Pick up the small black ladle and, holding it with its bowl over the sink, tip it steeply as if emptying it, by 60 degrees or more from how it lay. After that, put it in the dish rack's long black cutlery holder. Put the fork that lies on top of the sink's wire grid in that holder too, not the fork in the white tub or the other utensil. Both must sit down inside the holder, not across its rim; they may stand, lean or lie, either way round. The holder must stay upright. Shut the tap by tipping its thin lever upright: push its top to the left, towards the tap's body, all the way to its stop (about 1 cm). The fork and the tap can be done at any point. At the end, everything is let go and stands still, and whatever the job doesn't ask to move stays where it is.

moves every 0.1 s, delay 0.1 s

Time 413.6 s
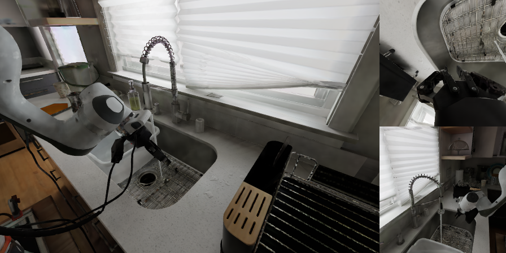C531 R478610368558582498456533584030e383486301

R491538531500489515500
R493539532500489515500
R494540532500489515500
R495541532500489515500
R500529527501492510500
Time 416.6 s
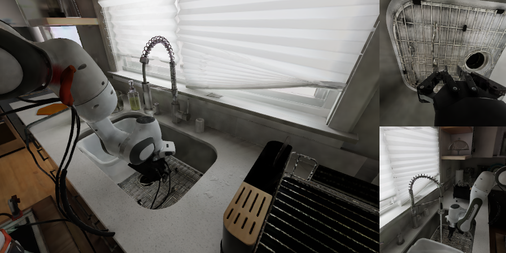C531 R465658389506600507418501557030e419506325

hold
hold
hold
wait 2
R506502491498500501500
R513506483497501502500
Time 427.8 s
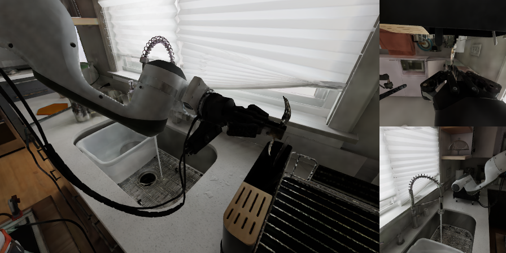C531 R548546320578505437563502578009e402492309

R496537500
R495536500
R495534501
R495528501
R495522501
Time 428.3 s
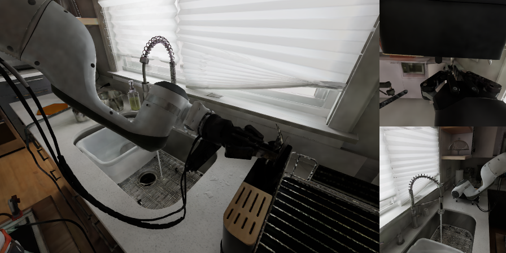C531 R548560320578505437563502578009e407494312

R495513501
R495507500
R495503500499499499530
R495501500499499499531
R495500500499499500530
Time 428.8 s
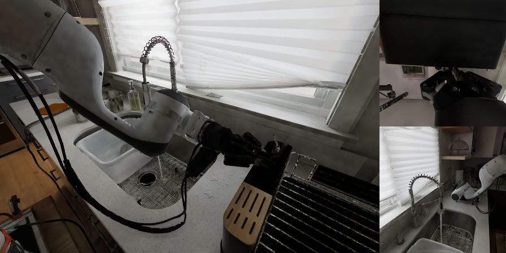C531 R548565320578504437563501578014e410496313

R495501500499499500521
R494501500499499500513
R495501500499499500505
R495500499
R497498498
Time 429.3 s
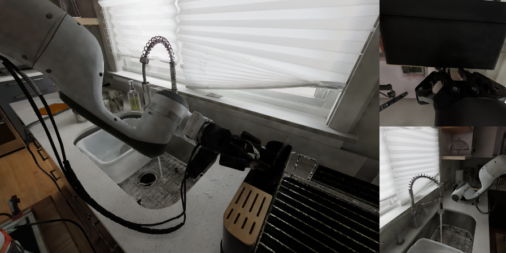C531 R548566321578504438562502578040e410496313

R498497498
R498497498
R499497499
hold
hold
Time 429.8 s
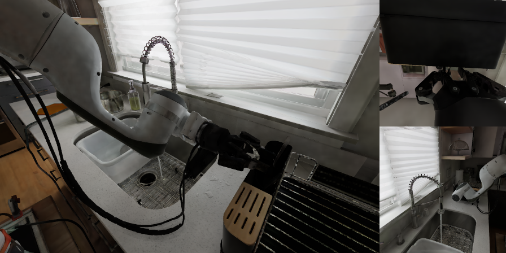C531 R547565320578503438562502578040e409495313

R493499507
R485498513
R475492521
R467487524
R470489519
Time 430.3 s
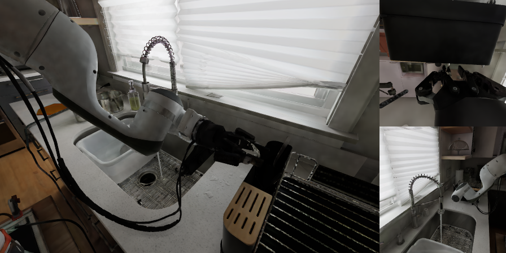C531 R544564324579502439561502579040e406494313

R470481517501503502540
R471474514500503502540
R477468510500503503540
R481466507500503503533
R487477502500503504525
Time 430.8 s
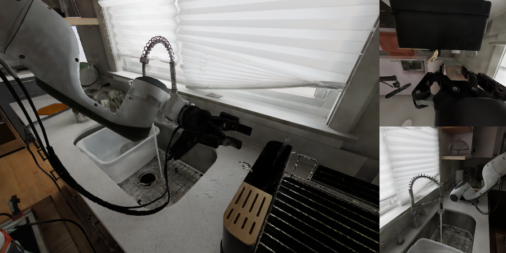C531 R535555332580501440560500580063e399491311

R491489499499503504516
R494499499499503504509
R495505500499503504500
R496505500499503504500
R497504500499503504500
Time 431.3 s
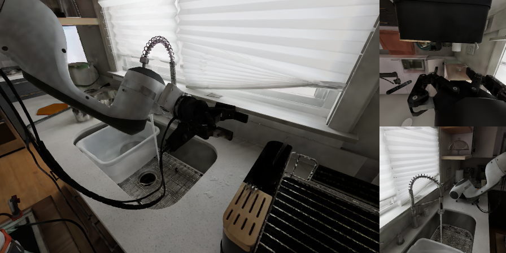C531 R533549332579502439561500580083e396490309

R498503501500502503500
hold
hold
R503498499
R504498499
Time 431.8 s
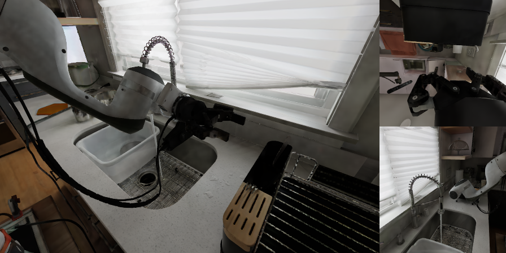C531 R532551332578504438562502578083e396490310

R503499499
R502500500
R502502501
R501502502
R501502502
R501502501
R501502501
R501502501
R501501500
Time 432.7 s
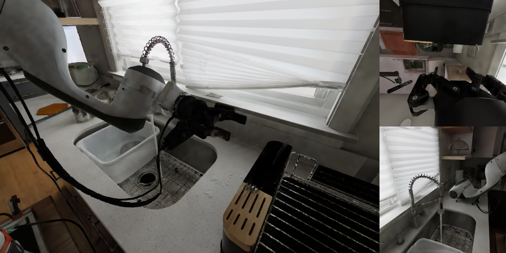C531 R532550332578504438562502578083e396490310

hold
hold
hold
hold
hold
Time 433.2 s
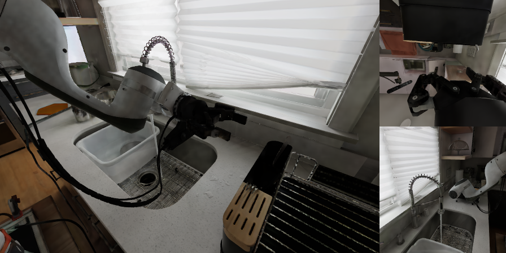C531 R532550332578504438562502578083e396490310

hold
hold
hold
hold
hold
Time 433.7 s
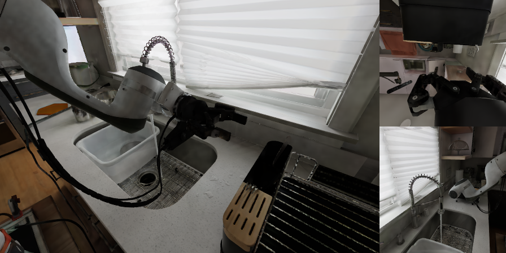C531 R532550332578504438562502578083e396490310

hold
hold
hold
hold
hold
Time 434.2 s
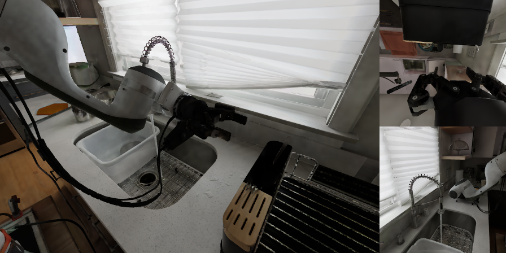C531 R532550332578504438562502578083e396490310

done
